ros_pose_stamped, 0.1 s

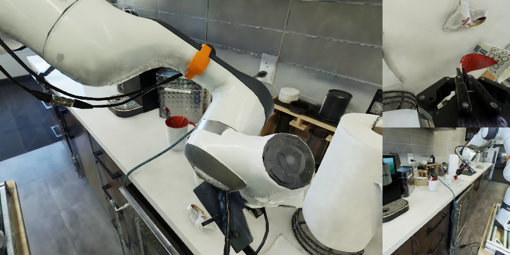R 579 -352 83, 34 43 -84, -3 90 44, 5. Camera 233 -585 548, 53 65 -54, 78 -62 2
pose: {position: {x: 0.5789, y: -0.3520, z: 0.0826}, orientation: {x: 0.026, y: 0.958, z: 0.227, w: 0.173}}
gripper: {position: 0.0054}

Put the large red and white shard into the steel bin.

pose: {position: {x: 0.5768, y: -0.3491, z: 0.0775}, orientation: {x: 0.026, y: 0.959, z: 0.226, w: 0.171}}
gripper: {position: 0.0001}
